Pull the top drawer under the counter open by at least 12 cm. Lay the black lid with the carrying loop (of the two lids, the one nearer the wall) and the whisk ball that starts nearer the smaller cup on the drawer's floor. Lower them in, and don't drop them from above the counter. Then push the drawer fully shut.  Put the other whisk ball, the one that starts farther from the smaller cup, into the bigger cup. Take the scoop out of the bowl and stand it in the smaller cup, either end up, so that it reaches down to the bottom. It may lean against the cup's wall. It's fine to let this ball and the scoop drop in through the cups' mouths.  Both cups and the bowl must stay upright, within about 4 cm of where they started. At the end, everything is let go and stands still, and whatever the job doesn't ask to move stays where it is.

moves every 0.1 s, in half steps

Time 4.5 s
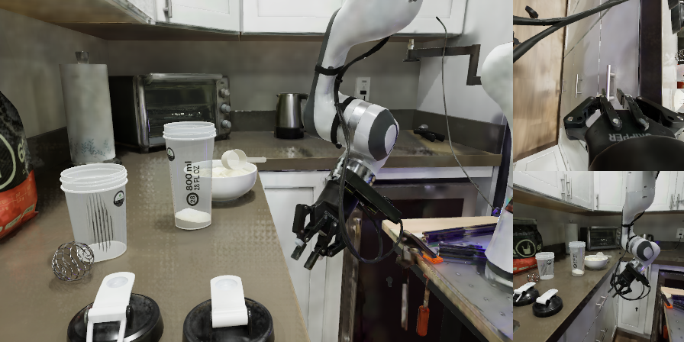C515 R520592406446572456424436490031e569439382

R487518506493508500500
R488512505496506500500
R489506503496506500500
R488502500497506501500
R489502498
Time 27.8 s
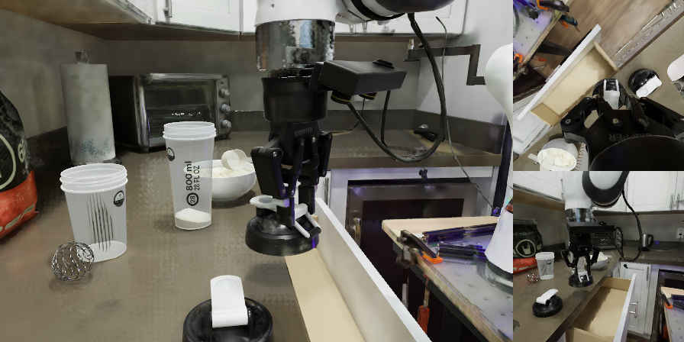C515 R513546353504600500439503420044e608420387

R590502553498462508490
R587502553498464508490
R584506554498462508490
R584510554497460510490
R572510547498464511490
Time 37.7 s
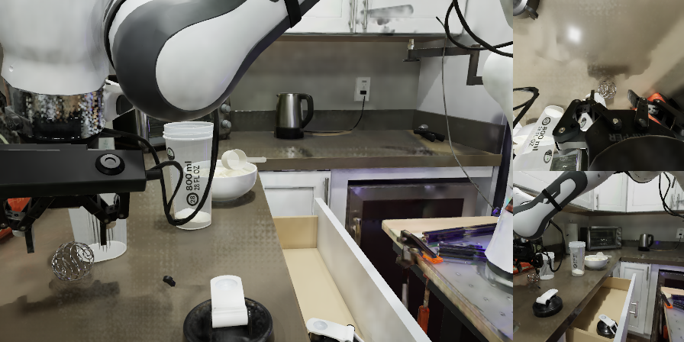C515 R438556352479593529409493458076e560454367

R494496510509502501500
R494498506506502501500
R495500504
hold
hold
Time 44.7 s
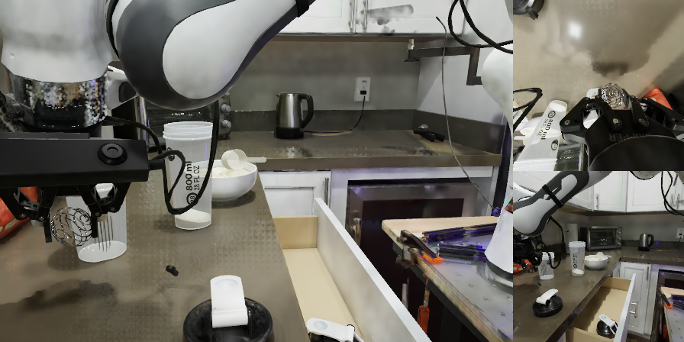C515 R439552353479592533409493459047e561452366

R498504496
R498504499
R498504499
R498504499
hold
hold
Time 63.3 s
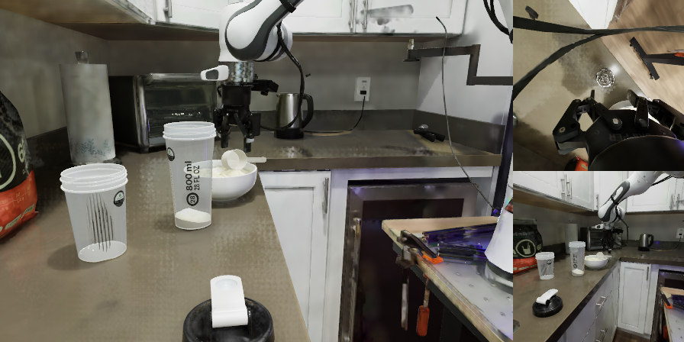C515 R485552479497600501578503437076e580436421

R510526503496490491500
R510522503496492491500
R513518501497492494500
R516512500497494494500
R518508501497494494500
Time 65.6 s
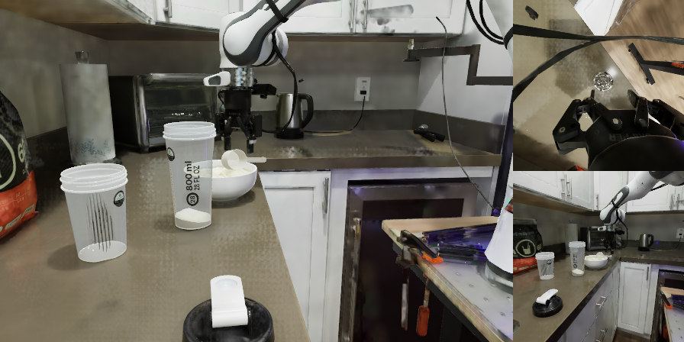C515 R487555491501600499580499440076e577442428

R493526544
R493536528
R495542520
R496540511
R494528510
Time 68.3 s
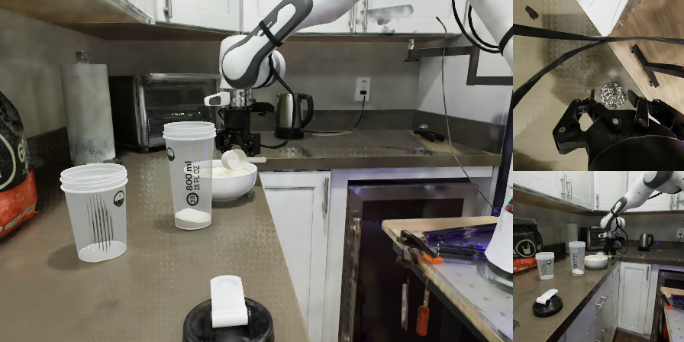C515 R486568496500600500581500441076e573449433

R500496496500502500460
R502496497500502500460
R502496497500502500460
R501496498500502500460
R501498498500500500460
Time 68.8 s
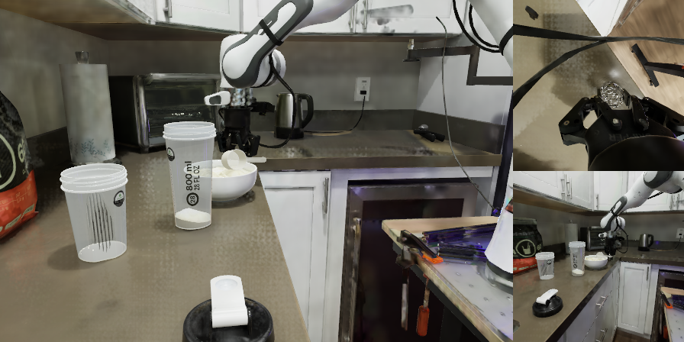C515 R486567496500600500580500441051e573449433

R500498500500500500460
R500500500500500500460
R500500500500500500460
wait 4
R500478500
R500454500
R500420500
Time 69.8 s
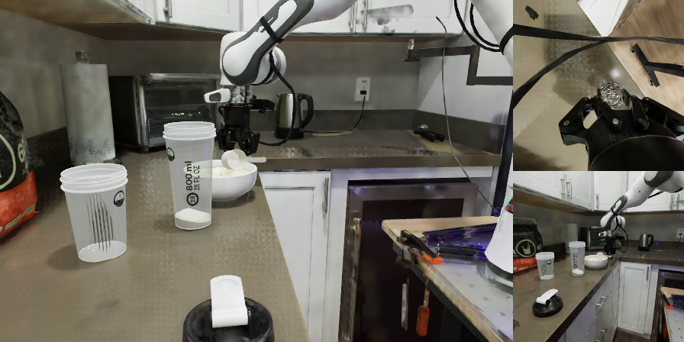C515 R485564496499600501580501441051e574447432

R504392498
R505412496
R505444496
R505478496
R502502497496500495490
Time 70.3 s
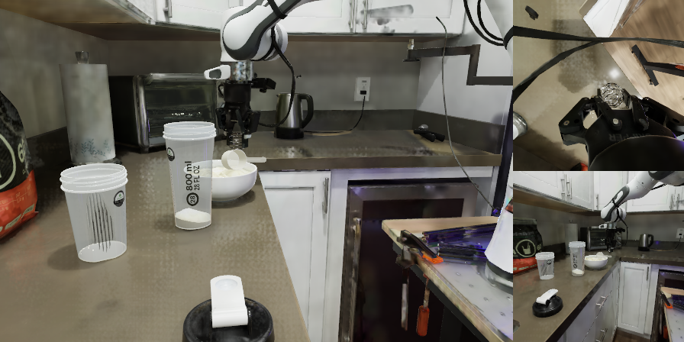C515 R485551496498600502580502440051e577442429

R502510497496500495490
R501510498
R497508501
R496506502
R493502505
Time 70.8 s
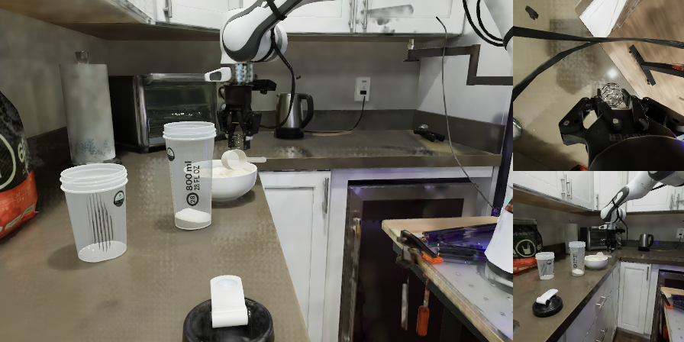C515 R487552495500600500580500440051e577443429

R493500505
R494498503
R496498502
hold
hold
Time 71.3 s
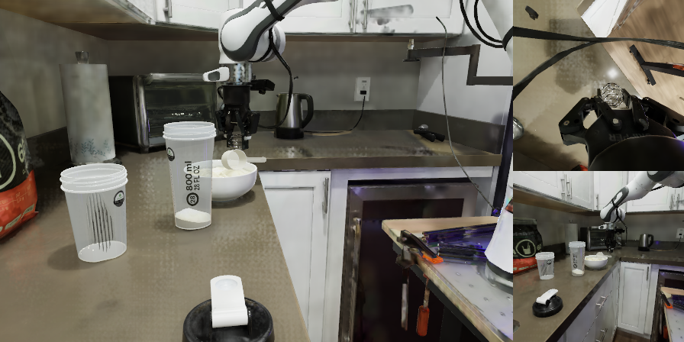C515 R485552496500600500580500440051e576443429

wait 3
R498486476500506500490
R493472452500512500490
R488450414500522500490
R488428386500528500490
R491414365501532498490
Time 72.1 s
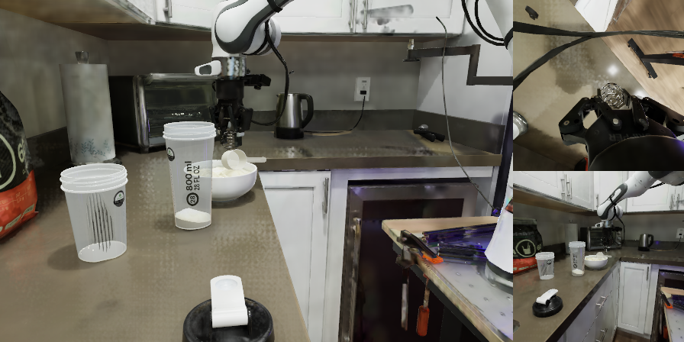C515 R481547486500600499574499433051e577441425

R497408355501534498490
R502408355503536499490
R505412357503538499490
R507416361502538501490
R506420362502538501490
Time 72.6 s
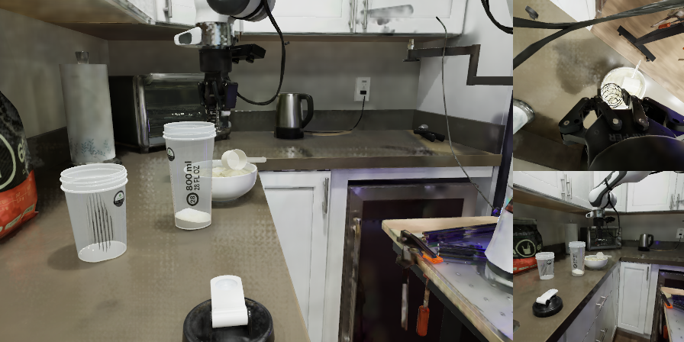C515 R475530459500600499559499419051e582433413

R507422365500538500490
R504422366501538498490
R503422368501538498490
R501422368502538501490
R499432383502536501490
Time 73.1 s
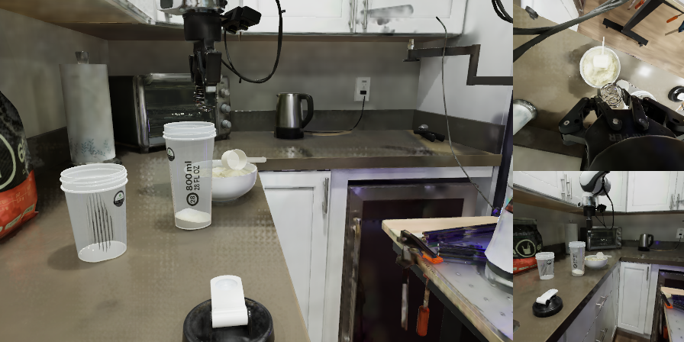C515 R472516434500600499540499408051e587428405

R500442398502532501490
R500452409500530500490
R502468441500522500490
R500490440500522500490
R497508433501522498490
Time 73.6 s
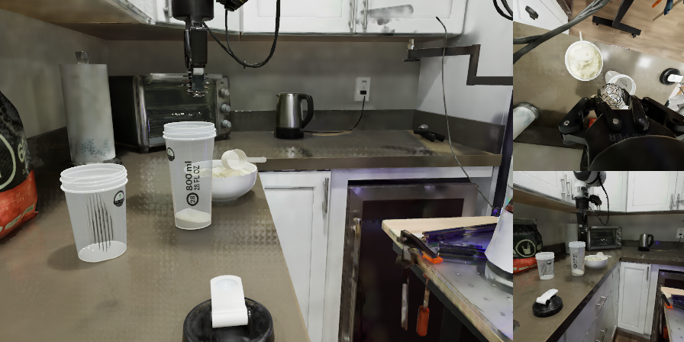C515 R470509418500600499527499404051e589426400

R495518425501524498490
R496520435503520499490
R500534456503514499490
R501542478502510501490
R501548494503508502490
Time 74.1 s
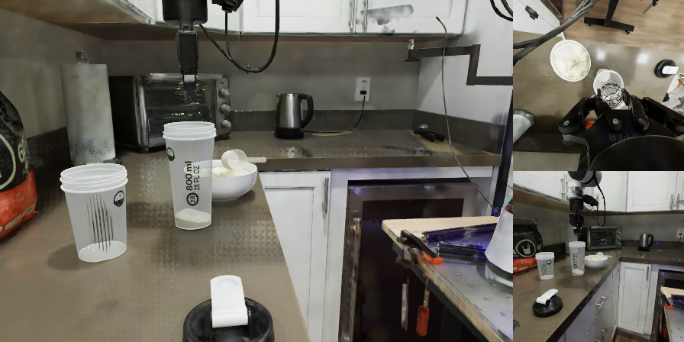C515 R470513407502600498518498402051e587427398

R498548499503508502490
R498542496504506505490
R498534496504506505490
R498528496504504505490
R500526496505504503490
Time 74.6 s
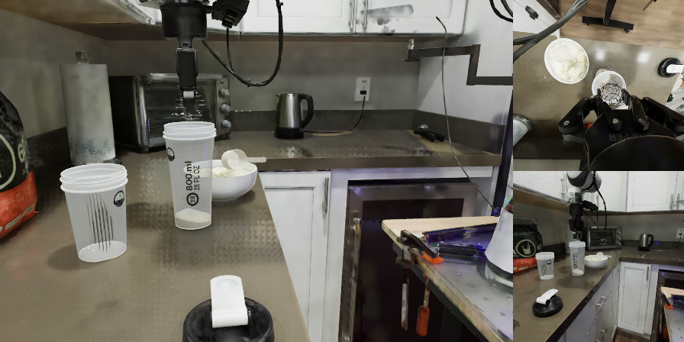C515 R470519406502600498516497401051e586427399

R499524497505504503490
R498526496505504503490
R498520499504504505490
R499516502506504506490
R500510504507502504490
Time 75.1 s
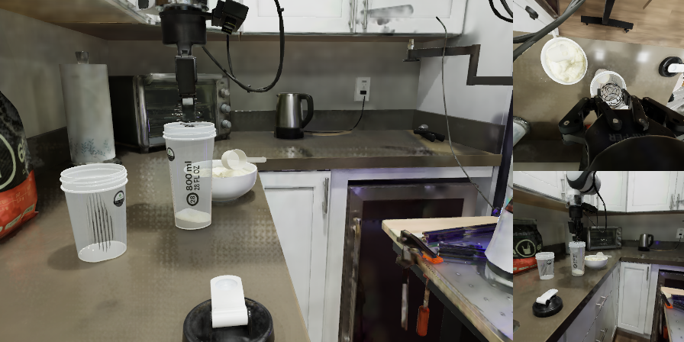C515 R469521405502600497516497401051e585428399

R501508503505502503490
R501506503505502503490
R501506503505502503490
R501506505505502503490
R503504506505502503490
R504500505
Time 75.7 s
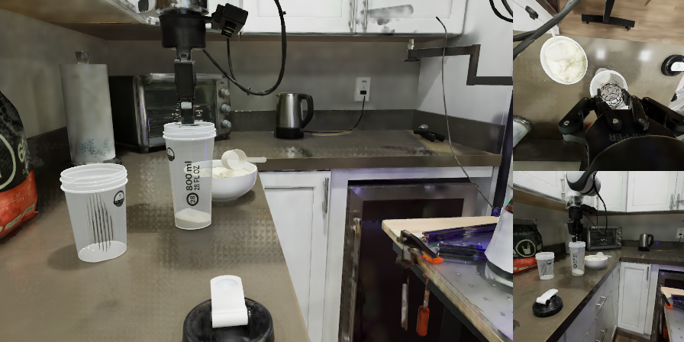C515 R469523405500600499515499401051e585428399

R504496505
R505494503
R505494503
R503496502
hold
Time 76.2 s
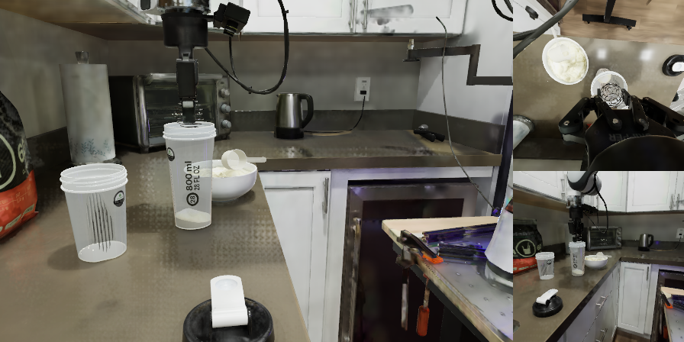C515 R469522406500600500514500401051e586427398

hold
hold
hold
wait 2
R497500501500500500515
R497500501500500500515
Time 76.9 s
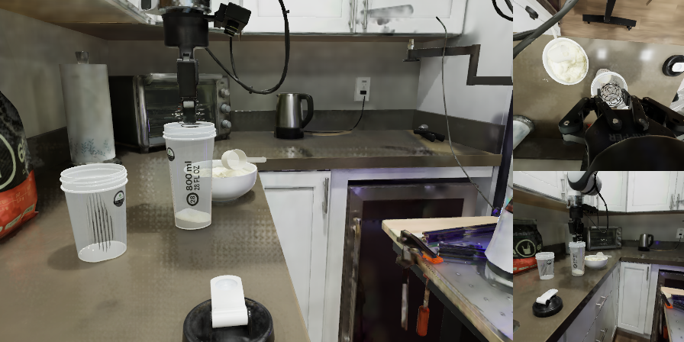C515 R470522406500600500514500401054e587427398

R497502501500500500515
R498500499500500500509
R498502499
hold
hold
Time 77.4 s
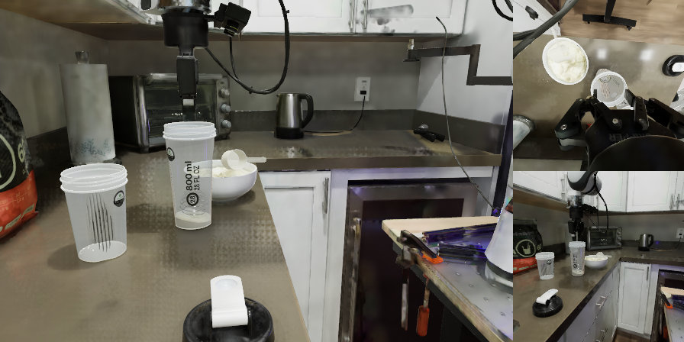C515 R470522406500600500514500401066e587427398

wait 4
R501478505
R506456510499498497500
R525458533502494492507
R547466555502490485507
R558480564503488483505
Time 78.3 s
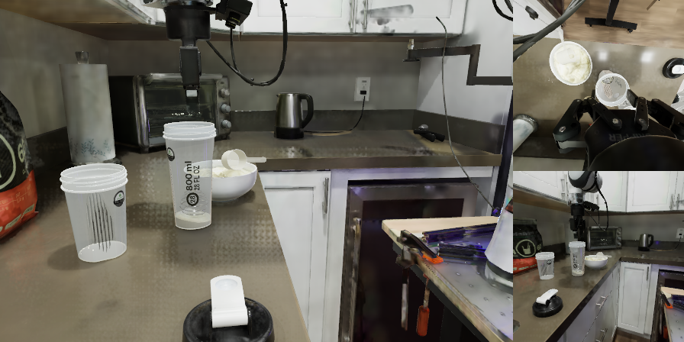C515 R472519410502600501515501401073e587427398

R560496575502486480507
R559506581503484479507
R557510577503484479505
R542522578501484478500
R529534577501482478500
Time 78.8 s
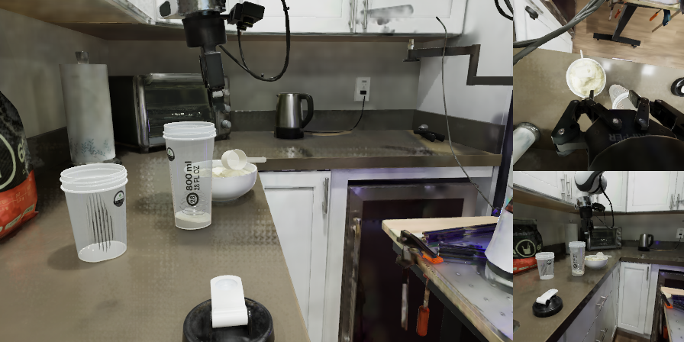C515 R481521425513599506522503403080e587427401

R517540575500484479500
R502544575500484479500
R493544575499484478500
R489540570499486478500
R488530553498488483500
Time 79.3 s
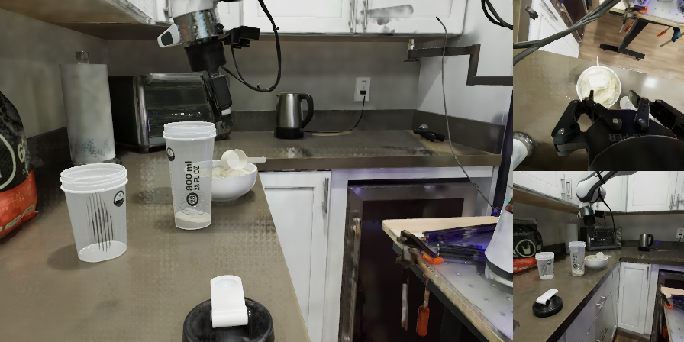C515 R482530439523597510530503405080e580431405

R491528539496490486500
R495526527497492489500
R501522522496494491500
R504518521497494494500
R503516518497494494500
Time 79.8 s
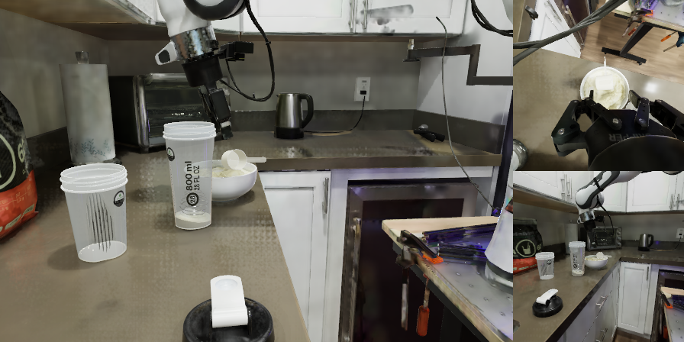C515 R482536443527596511532502405080e575435408

R502512517496494495500
R500512516496494495500
R500512516496494495500
R498514515498496496500
R497510512497496498500
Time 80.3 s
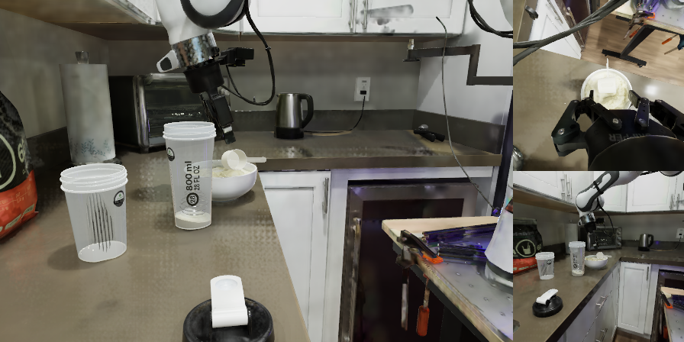C515 R483539445529595512533502406080e574436409

R496506511
R495500509
R493498508
R493498508
R493498508
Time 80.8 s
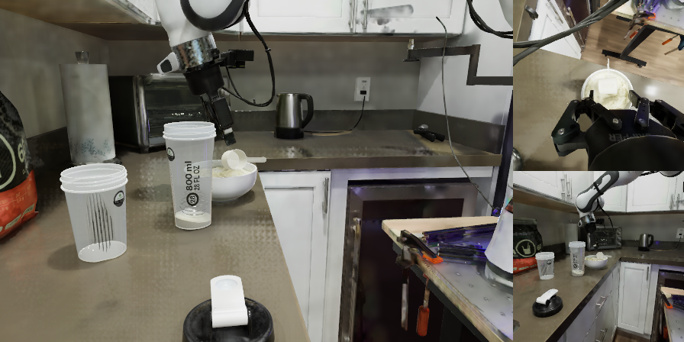C515 R483540446529595512534501406080e573437409

R494498506
R496500502
hold
R499500495
R500500493
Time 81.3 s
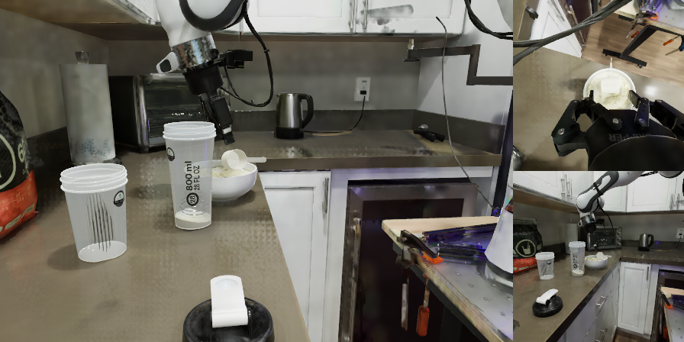C515 R482540447528595511535501406080e573437410

R501498494
R505498496
R504498498
R505498499
R504498498
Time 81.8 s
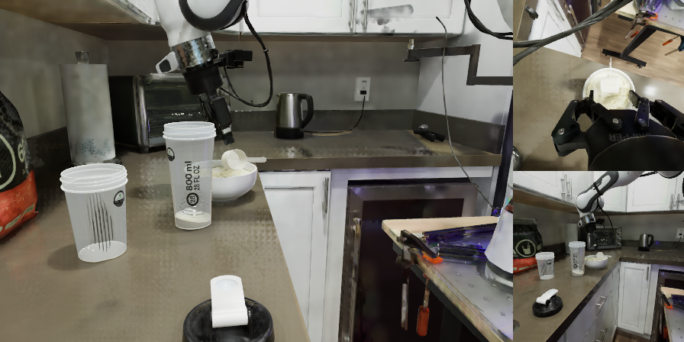C515 R482540447529595511535500406080e573437410

R504498498
R502498497
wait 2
R507516500500500500500
R512530500500498500500
R513532501
R512538503
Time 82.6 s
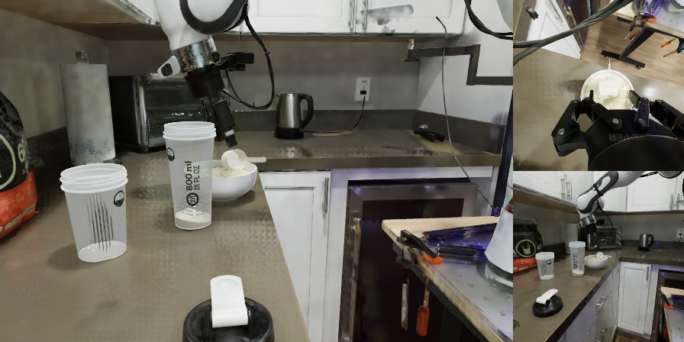C515 R484542446530595510535499406080e573438410

R509538505501496503500
R508538507501494503500
R508534507501494503500
R507532509502494504500
R505526507502494504500
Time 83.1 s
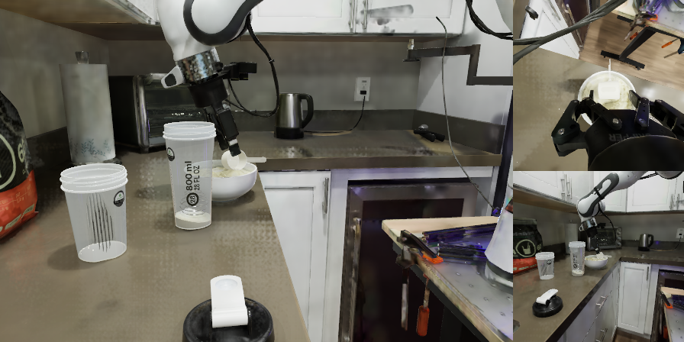C515 R485546446531595510536498407080e572438411

R505526507502494504500
R506526510502496504500
R504524509502496504500
R503520511502496504500
R501516510502496504500
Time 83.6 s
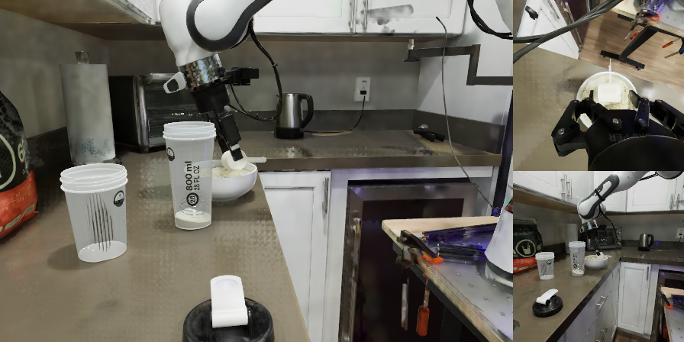C515 R486549446531595509536497407080e572438411

R499512509504496505500
R499510506504496505500
R500510507504496505500
R503506506
R505502507
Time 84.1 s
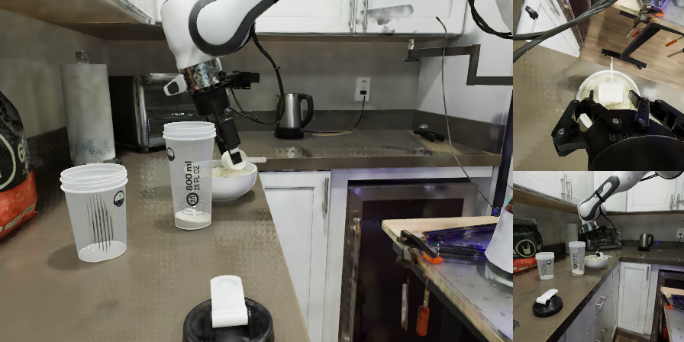C515 R486551446529595510537499407080e572438411

R505498507
R504494505
R503492502
R503492499
R503496499
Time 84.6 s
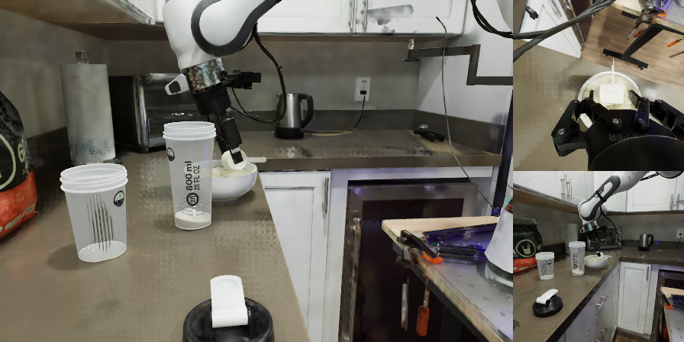C515 R486550447528595512538500407080e573437411

hold
hold
hold
hold
hold
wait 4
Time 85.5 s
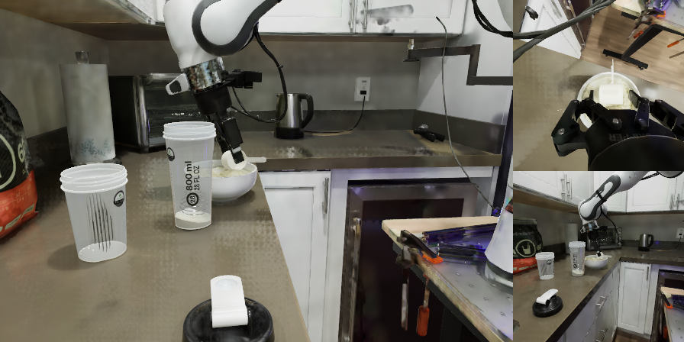C515 R486550447529595512538500407080e573437410

R497500501498500499460
R497500501498500499460
R497500501498500499460
R497500501498500499460
R497500498500500500460
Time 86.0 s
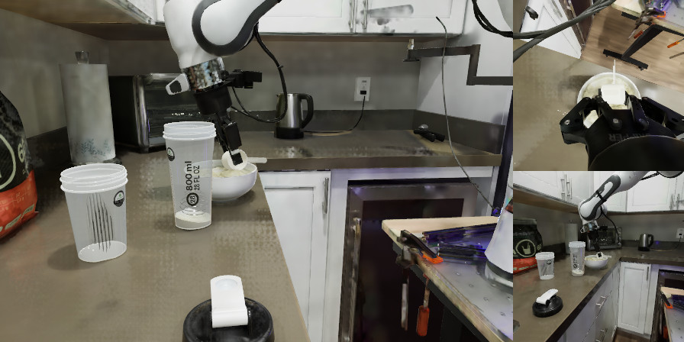C515 R487550447529595512538500408047e573437410

R497502498500500500460
R497502498500500500460
R497502498500500500460
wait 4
R498480499
R498460499
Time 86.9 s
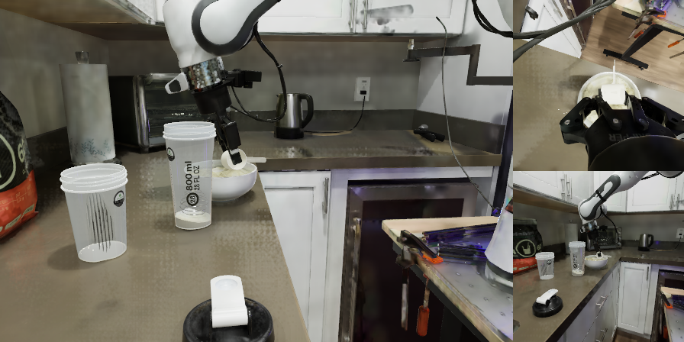C515 R486549447528595512538500408047e574437410

R500428500
R505400499
R511414497
R515438495
R517468491
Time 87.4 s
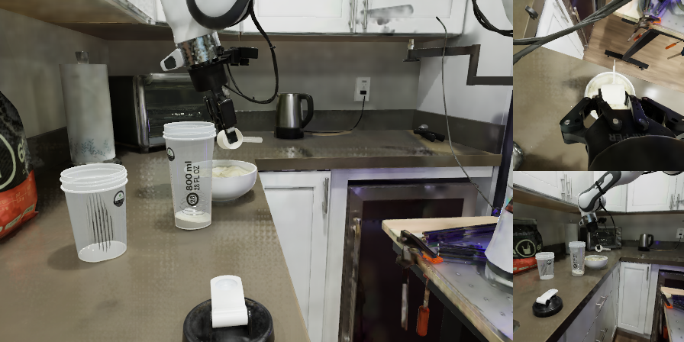C515 R484538448528595514539502408047e575435409

R517486491
R517492491495502497490
R514492492
R509492493
R506492497
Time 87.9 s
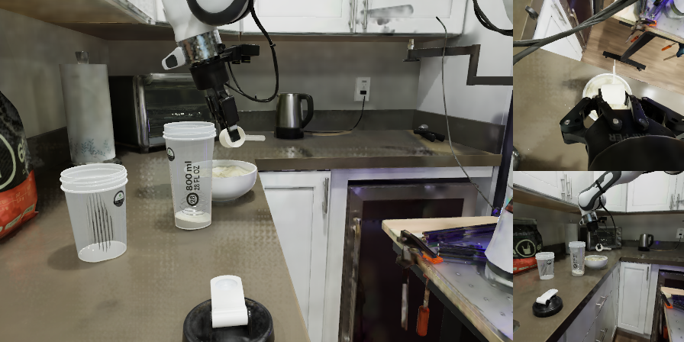C515 R486537447529595512538500408047e576435409

R505494499
R504498500
R504502500
R503504499
R501504498
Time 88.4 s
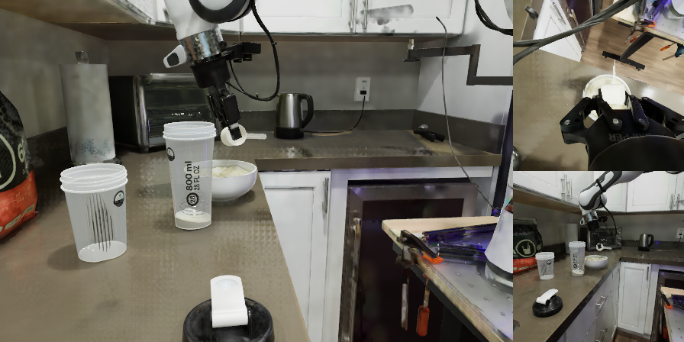C515 R486536447529595511538499407047e577434409

hold
hold
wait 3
R483482485499504509490
R470462468498506520490
R450434443497512533490
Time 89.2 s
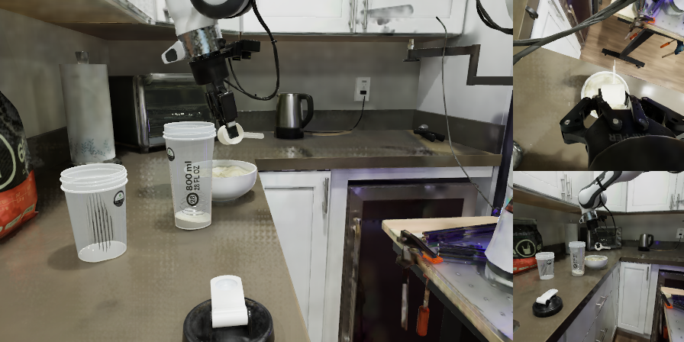C515 R483534445525596509537500407046e578433408

R441414426498518543490
R438402415498520547490
R439398411497522549490
R439400411496522551490
R438406412494522550490
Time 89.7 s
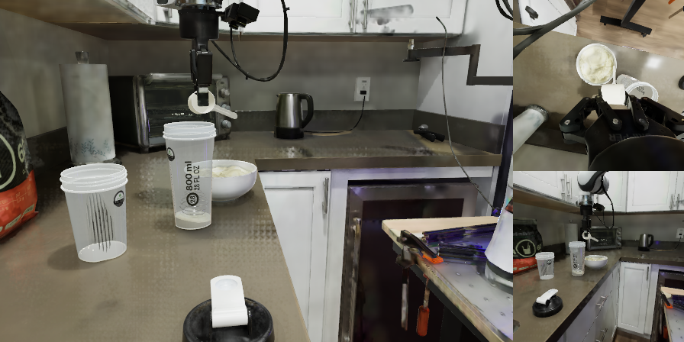C515 R470515429495600505526506404046e589426402

R436418411494522550490
R434428410495522548490
R438450412494522545490
R440468416495520541490
R451482429494518534490
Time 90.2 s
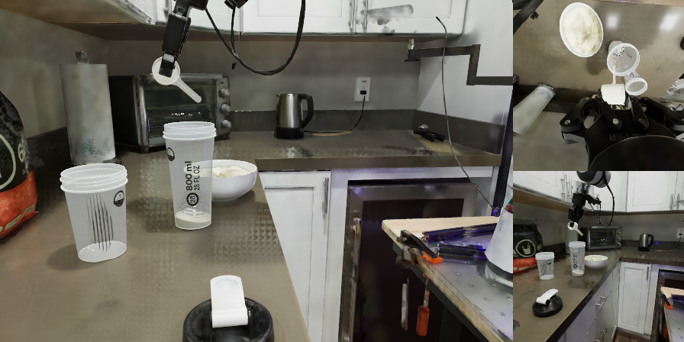C515 R457502412466594504512509401046e597423396

R449496433492516533490
R446502434494516534490
R447506436495514532490
R446516434495514532490
R443524432498514531490
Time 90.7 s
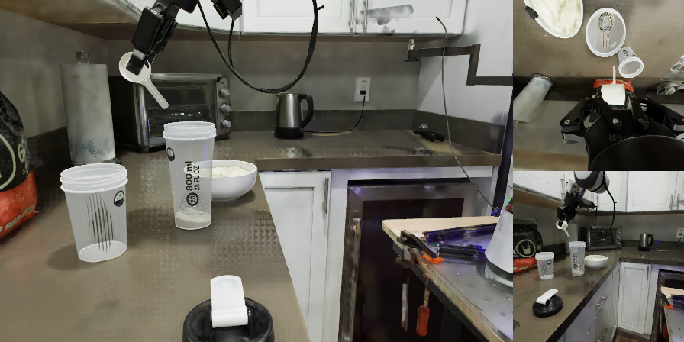C515 R448501400447584504502506400046e597423394

R437532430497514533490
R432540426495514532490
R429544424495512532490
R425544426495512532490
R441534447496508523490
